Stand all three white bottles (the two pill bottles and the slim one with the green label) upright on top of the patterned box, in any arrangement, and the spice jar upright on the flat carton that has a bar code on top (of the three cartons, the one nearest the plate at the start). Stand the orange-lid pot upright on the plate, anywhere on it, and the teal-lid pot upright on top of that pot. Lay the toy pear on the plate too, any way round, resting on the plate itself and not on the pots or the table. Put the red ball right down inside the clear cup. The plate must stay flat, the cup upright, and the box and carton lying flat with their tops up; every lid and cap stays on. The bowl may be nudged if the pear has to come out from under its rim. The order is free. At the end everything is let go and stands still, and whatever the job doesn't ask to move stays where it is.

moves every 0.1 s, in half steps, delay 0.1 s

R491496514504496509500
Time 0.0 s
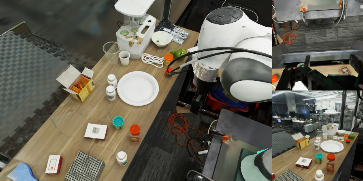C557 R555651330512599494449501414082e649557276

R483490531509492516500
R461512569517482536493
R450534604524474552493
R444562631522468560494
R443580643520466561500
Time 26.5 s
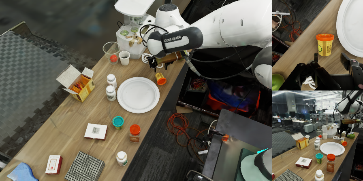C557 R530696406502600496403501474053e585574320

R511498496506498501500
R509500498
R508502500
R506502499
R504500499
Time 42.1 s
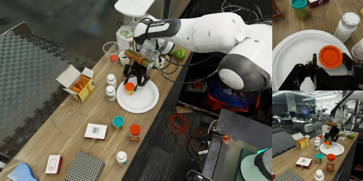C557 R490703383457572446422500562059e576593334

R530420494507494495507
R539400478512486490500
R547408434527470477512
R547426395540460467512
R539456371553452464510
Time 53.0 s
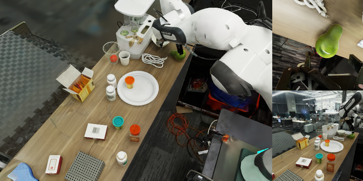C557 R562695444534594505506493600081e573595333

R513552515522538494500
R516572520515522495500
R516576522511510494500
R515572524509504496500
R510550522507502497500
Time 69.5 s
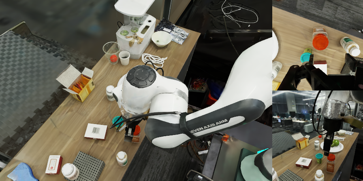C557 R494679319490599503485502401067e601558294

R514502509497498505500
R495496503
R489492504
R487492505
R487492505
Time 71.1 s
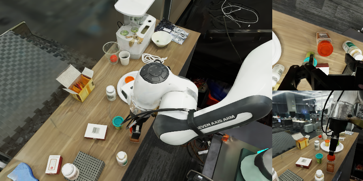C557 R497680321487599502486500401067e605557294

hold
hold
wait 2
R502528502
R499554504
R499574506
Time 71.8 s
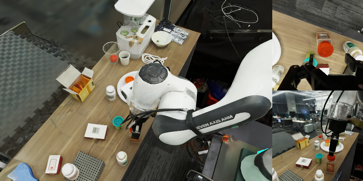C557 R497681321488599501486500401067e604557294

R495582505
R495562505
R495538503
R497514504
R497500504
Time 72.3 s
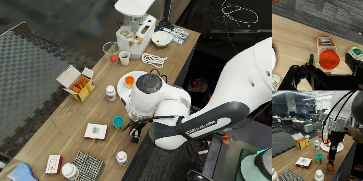C557 R497693322490599501485500401067e597560296

R497496504
R497496504
R500496502502500502460
R504496501500500502460
R504496501500500500460
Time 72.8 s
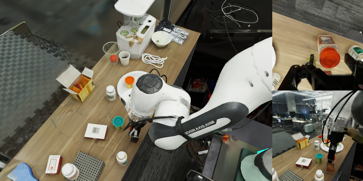C557 R496693322488599502485500401061e596560296

R506496499500500500460
R511474498500500500460
R515454497500500500460
R500412500500500500460
R485378501500500498460
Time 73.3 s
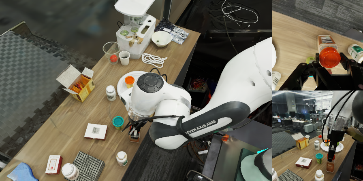C557 R496690322487599502485500401044e597560296

R443374507
R401382512
R357424517
R324464520
R310514521499502494490
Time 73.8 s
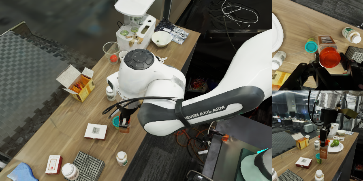C557 R484669324485599502486500401044e599559296

R305548524500502492490
R340576522500502492490
R374588518500504492490
R420578512501504494490
R452562506501504494490
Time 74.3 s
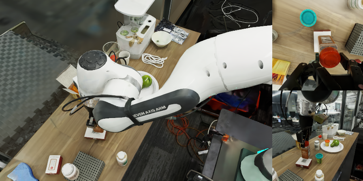C557 R457678328486599501486499401044e577573300

R471540502
R479524502
R484510501
R485504501
R487500501
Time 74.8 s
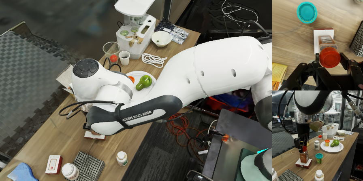C557 R454685328488599500486498401044e571579302

R488500499
R490500500
R494502501
hold
hold
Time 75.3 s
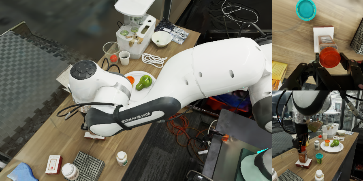C557 R452685328487599502485500401044e570579302

hold
R504498499
R506498499
R506498499
R504498499
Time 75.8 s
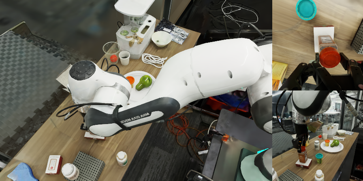C557 R452686328488599502485500401044e570580302

R504498501
hold
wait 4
R502498498500498500514
R502500498500500500512
R508476502500500500512
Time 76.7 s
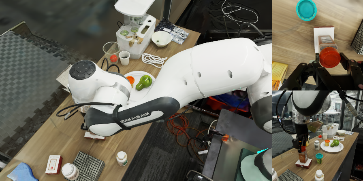C557 R452686328488599502485500401046e570580302

R514452503500500500508
R527436538
R536432573500504500500
R544454620500510500508
R548478653500514500508
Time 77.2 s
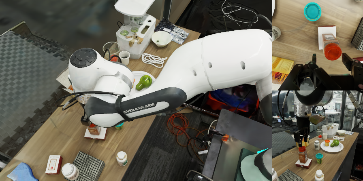C557 R455676334488599502482500402057e573577304

R551514668500516500506
R550538670498516500500
R541558647496514499500
R528570629496512501500
R511568594498508502500
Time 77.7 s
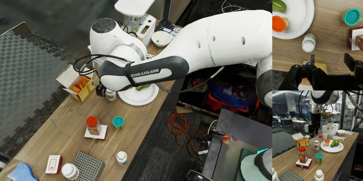C557 R467677366490599504471501404063e577577312

R498562569499504504500
R486544538
R480528518
R478516508499498506500
R478510506499498506500
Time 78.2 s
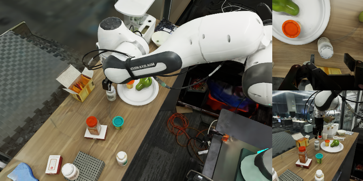C557 R470684376491600504467501406063e575581317

R481512504
R485514505
R491512504
R495508503
hold
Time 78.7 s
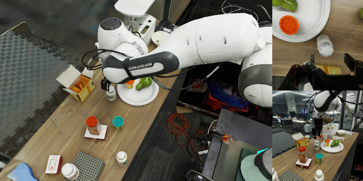C557 R468686376489599503468499405063e574582317

hold
R500496500
R502496498
R502498498
R504498499
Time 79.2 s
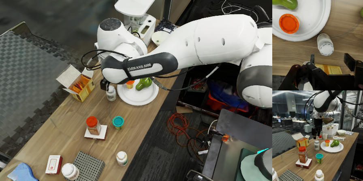C557 R467686377488599504468500405063e573583317

R504500499
R504500499
R505500497
R503500496
R502526498
R500554498
R498572498
R494582501
R494562501
R494536501
R494514501
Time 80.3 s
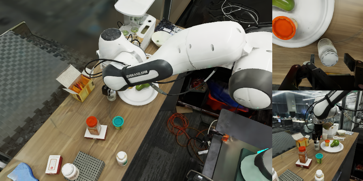C557 R468697377490599503468500405063e571587319

R494500501
R494498501
R494498499
R496498499500500502460
R498498498500500500460
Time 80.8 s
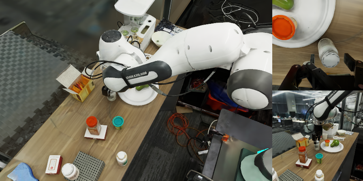C557 R467698377489599504468500405063e570587319

R498498498500500500460
R498498498500500500460
R503474496500500500460
R509452494500500500460
R509402488500498500460
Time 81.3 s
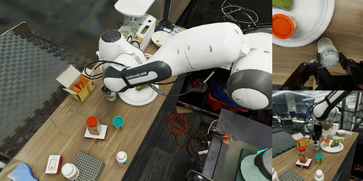C557 R467697377488599504468500405040e571586318

R510358480500496498460
R510330453499492496490
R506318432499488496490
R496336401499484496490
R488360381501482494490
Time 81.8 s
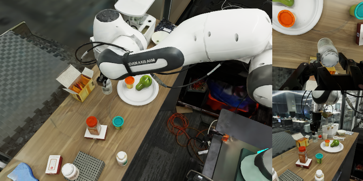C557 R464672371486599503472498404040e576578314

R485400358504482493490
R483430345504482493490
R484462335504484493490
R486482332504484493490
R491500330506486493490
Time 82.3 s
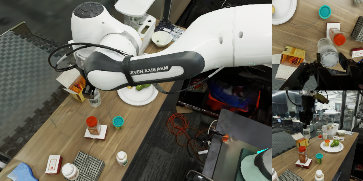C557 R457654341485599499486497401040e580571304

R492512333506486493490
R493528337505488495490
R491542341505488495490
R490572363507490497490
R486600381506492499490
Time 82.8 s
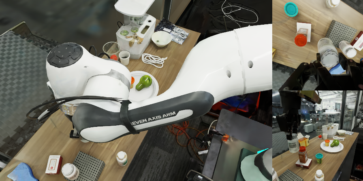C557 R452657306488599497499497400040e578571296

R488618422506496499490
R491624455506498499490
R494602489
R497578504506502501490
R498550510506504501490
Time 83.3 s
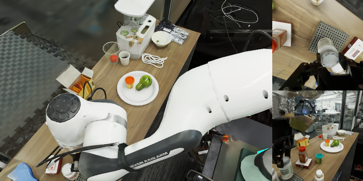C557 R450676291488599497504498400040e573575292

R500534510506504501490
R502518511504504499490
R502510511504504499490
R502506511504504501490
R502506511504504501490
